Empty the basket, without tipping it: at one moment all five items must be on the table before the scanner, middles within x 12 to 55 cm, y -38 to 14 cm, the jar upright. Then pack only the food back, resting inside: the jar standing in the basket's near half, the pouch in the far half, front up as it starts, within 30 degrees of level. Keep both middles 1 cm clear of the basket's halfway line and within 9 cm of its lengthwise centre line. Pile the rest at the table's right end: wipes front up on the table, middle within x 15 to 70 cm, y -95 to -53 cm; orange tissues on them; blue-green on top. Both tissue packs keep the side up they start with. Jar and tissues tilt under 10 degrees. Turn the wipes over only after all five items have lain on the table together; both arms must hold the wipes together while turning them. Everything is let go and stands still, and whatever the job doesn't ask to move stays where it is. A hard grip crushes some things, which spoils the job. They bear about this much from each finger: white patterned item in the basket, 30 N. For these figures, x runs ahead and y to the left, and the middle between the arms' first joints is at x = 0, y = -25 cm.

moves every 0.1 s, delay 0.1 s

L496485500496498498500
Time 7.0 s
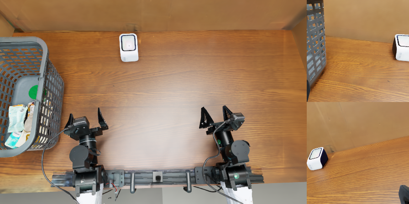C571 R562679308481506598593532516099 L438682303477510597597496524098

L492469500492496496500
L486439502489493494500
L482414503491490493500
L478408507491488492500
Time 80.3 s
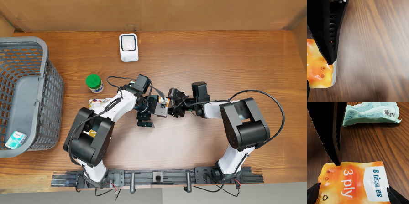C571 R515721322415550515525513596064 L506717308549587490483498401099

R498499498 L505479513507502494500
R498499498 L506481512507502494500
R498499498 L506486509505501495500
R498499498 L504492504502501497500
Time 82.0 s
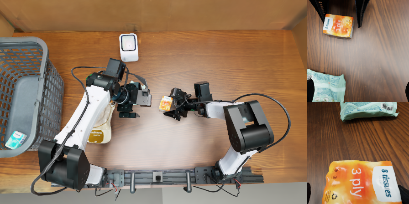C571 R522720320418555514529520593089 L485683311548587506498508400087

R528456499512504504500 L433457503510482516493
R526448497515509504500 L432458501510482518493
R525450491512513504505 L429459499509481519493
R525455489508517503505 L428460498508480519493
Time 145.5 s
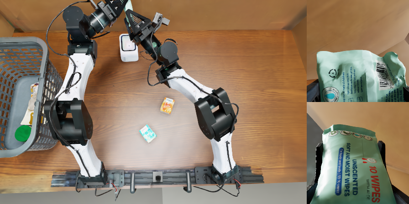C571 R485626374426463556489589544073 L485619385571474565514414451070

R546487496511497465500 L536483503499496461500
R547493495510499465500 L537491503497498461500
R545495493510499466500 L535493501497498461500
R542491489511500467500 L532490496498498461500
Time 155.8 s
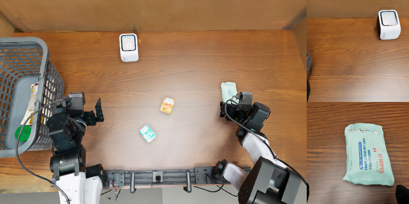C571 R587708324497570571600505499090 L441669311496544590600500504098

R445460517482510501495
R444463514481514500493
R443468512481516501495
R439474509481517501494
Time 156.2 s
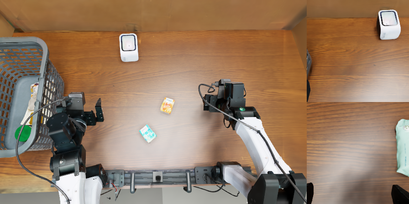C571 R563700323496590544600505498081 L441669311496544590600500504098

R436477509482517501500
R431479508483517501500
R428481507483516502500
R430487507485515502500
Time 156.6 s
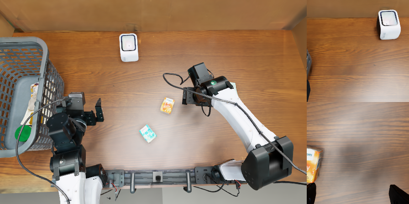C571 R538696322502599512599500487078 L441669311496544590600500504098

R433493506486514503500
R448510504490512503500
R462524503494509503500
R480518502497507502500
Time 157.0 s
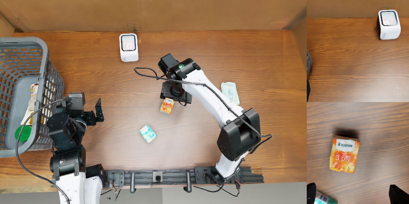C571 R523701322502600498598497478078 L441669311496544590600500504098

R488506503500505502500
R492498503502503502500
R493496504502501502500
R494496503
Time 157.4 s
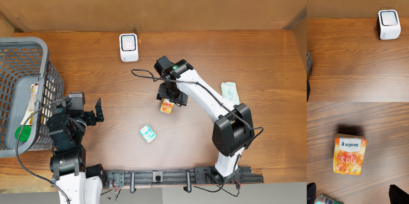C571 R522702322501600497597498476078 L441669311496544590600500504098

R494496503
R495496504
R495497504
R497498503
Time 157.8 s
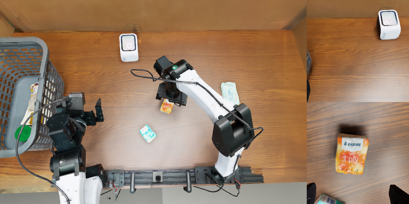C571 R521701322500600498597499475078 L441669311496544590600500504098

hold
hold
hold
R499509500500505499500
R499518500500510499500
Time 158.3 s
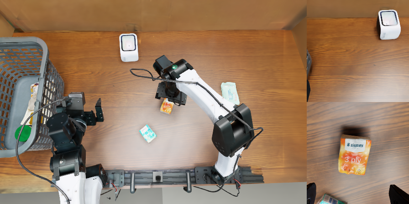C571 R519702324499600500596501473078 L441669311496544590600500504098

R501527497499510499500
R506534492497509497500
R508536489495505496500
R508536489495503496500
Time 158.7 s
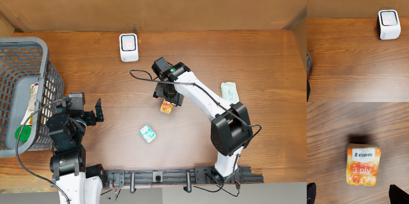C571 R518708325498600502594503466078 L441669311496544590600500504098

R508534490496501497500
R509533490496501497500
R509532489496500496500
R509531489496500496500
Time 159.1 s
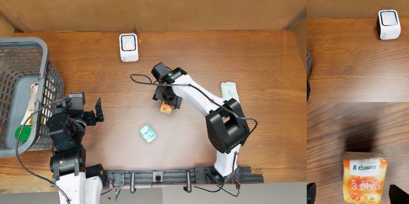C571 R518717325497600502594503465078 L441669311496544590600500504098

R509523489496500497500
R509515489496500497500
R508510490497500497495
R508509491497500497495
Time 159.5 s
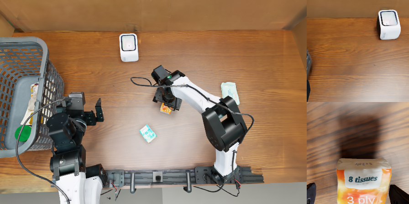C571 R518720325498600501594502466075 L441669311496544590600500504098

R508509491497500497493
R508509491497500497493
R507507493498500498493
R505504496499500498493
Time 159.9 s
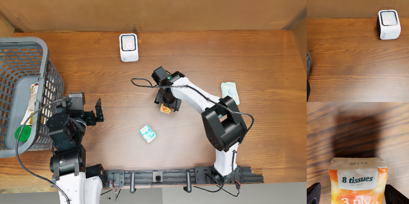C571 R520722323500600499594500465064 L441669311496544590600500504098

R503502499500500499493
R501500500500500499493
R502500500500500499493
R501500500500500499493
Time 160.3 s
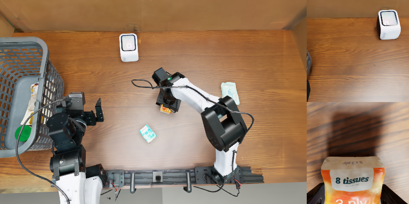C571 R520722322500600499594500465054 L441669311496544590600500504098

R501500500500500499493
R501500500500500500493
R501500500500500500493
R501500500500500500493
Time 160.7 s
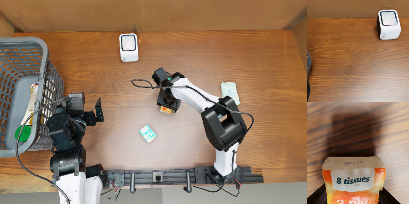C571 R520722323500600499594499465046 L441669311496544590600500504098

R501500500500500500493
R501500500500500500493
R500500500500500500495
R500500500500500500495
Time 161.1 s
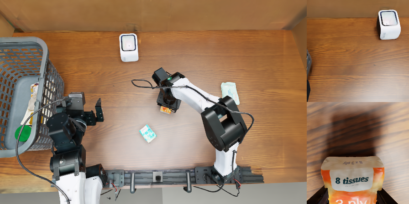C571 R520723323500600499594499465044 L441669311496544590600500504098

R500500500500500500506
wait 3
R501486500
R502473500
R510454506501498501500
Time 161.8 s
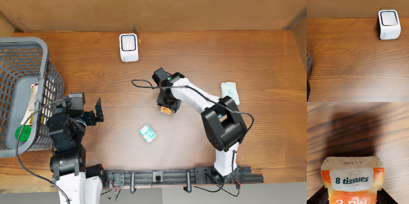C571 R522722320503600494594495466044 L441669311496544590600500504098

R514437517505497504500
R531438528509492506500
R548446533510489507500
R564460530507485506500
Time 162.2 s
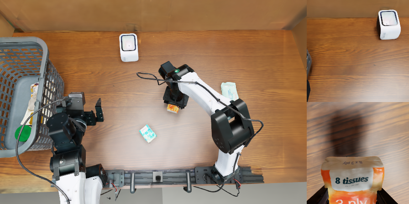C571 R532709323503600493594495468044 L441669311496544590600500504098

R569468528506481504500
R571472526506479503500
R571473524506477503500
R572476525507477503500
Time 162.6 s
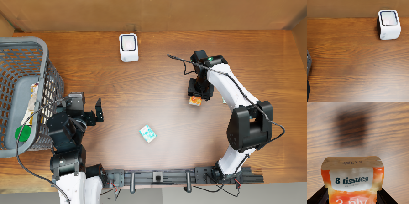C571 R558706329502600491598497478044 L441669311496544590600500504098

R574479525508476502500
R574484523507476502500
R575488522506476501500
R564504519504478501500
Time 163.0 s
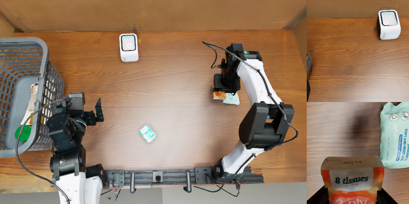C571 R587703335500600496600500495044 L441669311496544590600500504098

R553516516503480501500
R532526512502484501500
R518529512504488501500
R508524507503492501500
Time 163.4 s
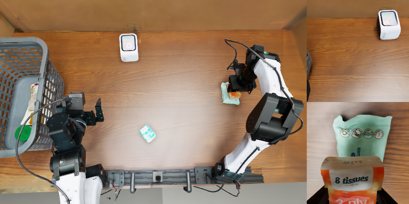C571 R598712339501600498600499508044 L441669311496544590600500504098

R502523500500495501500
R501514499500497501500
R501506500
R501500501
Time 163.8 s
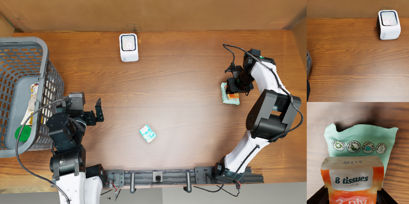C571 R597717338500600497599500511044 L441669311496544590600500504098

R502499502
R502499502
R502499502
hold
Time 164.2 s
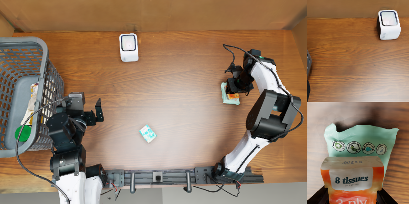C571 R598717338501600498599500512044 L441669311496544590600500504098

hold
hold
hold
hold
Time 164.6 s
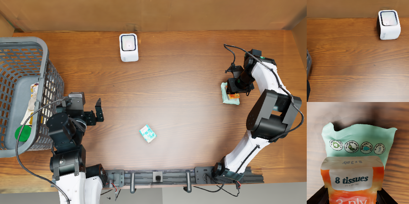C571 R598717338501600498599500512044 L441669311496544590600500504098

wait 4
R499499501500500501516
R499499501500500501516
R499499501500500500509
R500499501
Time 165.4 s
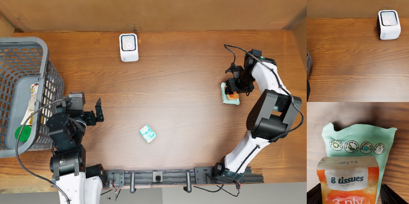C571 R598717338500600498599500512059 L441669311496544590600500504098

R500499501
hold
R501482505
R502464508
R497450510
R492447510503498499500
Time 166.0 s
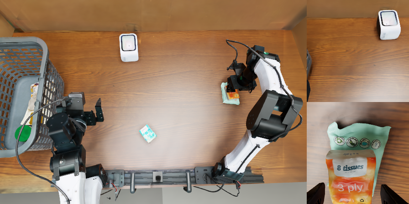C571 R599706340500600496599501512059 L441669311496544590600500504098

R471456497502495499507
R451462489503492499507
R431469477503489499508
R425473467503489499505
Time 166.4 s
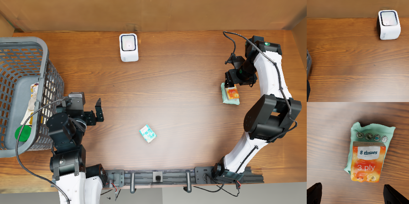C571 R586697338500600497598500521068 L441669311496544590600500504098

R425480461501490499507
R427486460500491499505
R428489458499491499505
R429490457500492499500
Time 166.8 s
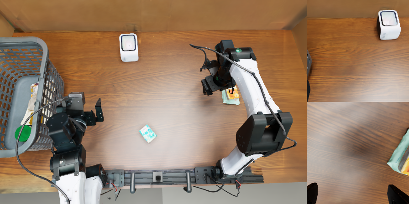C571 R560692327501600497593500538076 L441669311496544590600500504098

R431491456501492500500
R433493454501492500500
R434496452501492500500
R435498451500493501500
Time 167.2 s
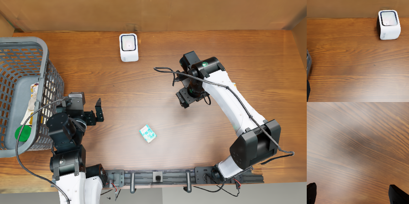C571 R534691314502600498585500553077 L441669311496544590600500504098

R436499450501493501500
R437500451501493501500
R439506453501494501500
R440511457501495501500
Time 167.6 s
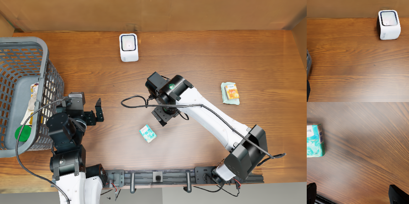C571 R509692296502600498575500566077 L441669311496544590600500504098

R454524470501497500500
R469534479
R487526489
R502517491499503497500
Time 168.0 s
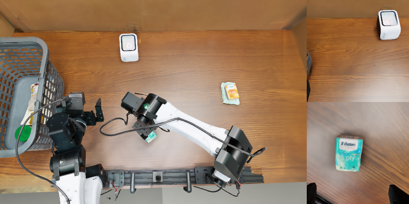C571 R497699290499600499573501569077 L441669311496544590600500504098

R505508494500502497500
R504505495
R505505495
R505505494
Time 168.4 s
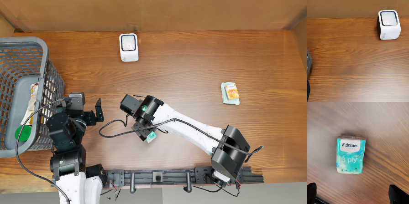C571 R498701289500600498573501568077 L441669311496544590600500504098

R504504496
R502501498
hold
R501499501
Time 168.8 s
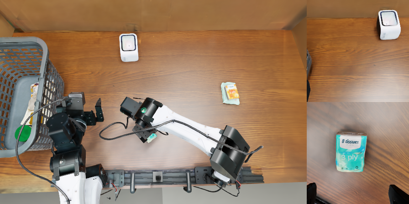C571 R498702288502600498574500568077 L441669311496544590600500504098

R501498501
R501498501
R500498500
R500498500
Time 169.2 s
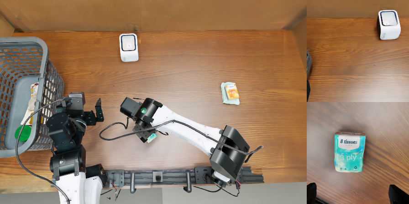C571 R499702289502600499574499567077 L441669311496544590600500504098

R500498500
R500498500
R500498500
R496504500500501501500
R493512500500503501500
R492518499500504500500
R494523497499504499500
R498527497498503497500
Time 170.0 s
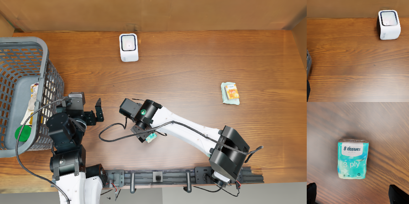C571 R495704289497600502575501566077 L441669311496544590600500504098

R502531497497502496500
R503533498497502495500
R504533498497501495500
R504533498497501496500
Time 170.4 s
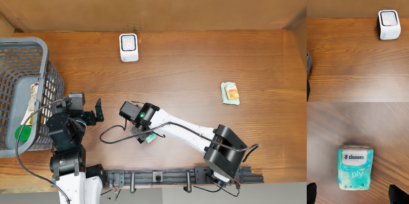C571 R495711289498600501576501565077 L441669311496544590600500504098

R504533497497500496500
R504533497497500496500
R504533497497501496500
R505526497497501496500
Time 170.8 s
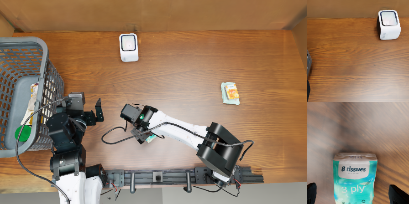C571 R495718289497600502576501565077 L441669311496544590600500504098

R505518497497500495500
R504513497497500496495
R503512498498500497495
R503512498498500497493
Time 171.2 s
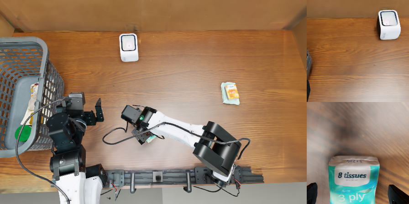C571 R495719289498600501576501565073 L441669311496544590600500504098

R503512498498500496493
R503510498498500497493
R501506499499500498493
R500501500499500500493
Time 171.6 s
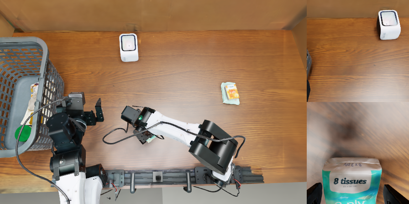C571 R496722288501600499576500565061 L441669311496544590600500504098

R500500500500500500493
R500500500500500500493
R500500500500500500493
R500500500500500500493
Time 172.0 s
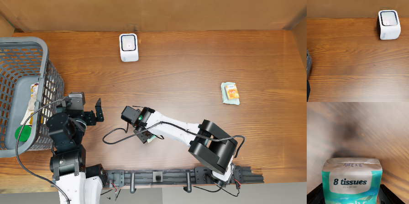C571 R496722288501600499576500565051 L441669311496544590600500504098

R500500500500500500493
R500500500500500500493
R500500500500500500493
R500500500500500500493
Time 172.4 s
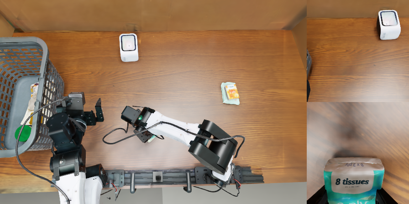C571 R496722288501600499576500565043 L441669311496544590600500504098

R500500500500500500493
R500500500500500500495
R500500500500500500495
R500500500500500500506
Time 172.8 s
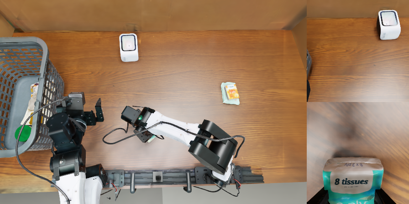C571 R496722288501600499576500565042 L441669311496544590600500504098

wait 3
R501486501
R502472502
R509454510500502502500
R510440520503504506500
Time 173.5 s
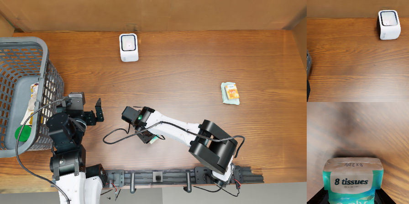C571 R501718287508600495577497564042 L441669311496544590600500504098

R526439534504507508500
R541445544505509509500
R555458546504510507500
R561467544503509505500
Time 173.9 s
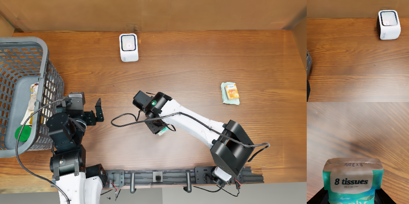C571 R516704300504600497586499552042 L441669311496544590600500504098

R565473540502507503500
R568477537501507503500
R569478537502507503500
R568477537504506503500
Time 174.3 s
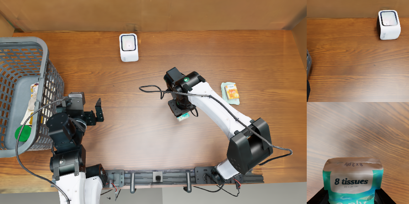C571 R538701311504600493592499539042 L441669311496544590600500504098

R567477539506506503500
R569479540507506503500
R572484538506506502500
R573489536504506501500
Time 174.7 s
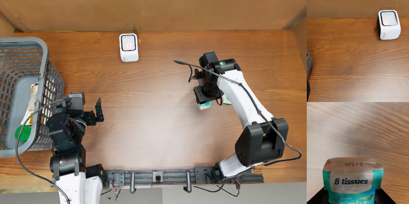C571 R565696325501600496597500524042 L441669311496544590600500504098

R574494534503506500500
R574495534503506500500
R569504531503505500500
R563513528503504500500
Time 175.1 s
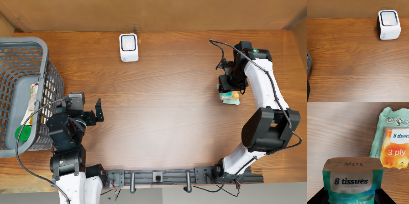C571 R589698334500600496599501512042 L441669311496544590600500504098

R542524518
R526530514503500500500
R512526506
R505525498
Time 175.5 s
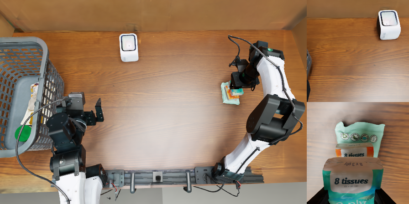C571 R598707339501600499599500510042 L441669311496544590600500504098

R503516496
R502507497
R502502498
R503501499
